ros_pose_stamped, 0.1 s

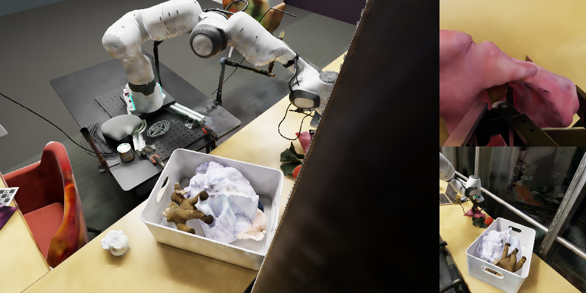R 667 499 40, 16 23 -96, 53 80 28, 64. Camera 964 -311 827, -53 41 -74, 61 79 0
pose: {position: {x: 0.6671, y: 0.4995, z: 0.0396}, orientation: {x: 0.285, y: 0.948, z: 0.133, w: 0.045}}
gripper: {position: 0.0636}

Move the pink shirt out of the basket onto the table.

pose: {position: {x: 0.6786, y: 0.5066, z: 0.0270}, orientation: {x: 0.292, y: 0.943, z: 0.155, w: 0.049}}
gripper: {position: 0.0254}
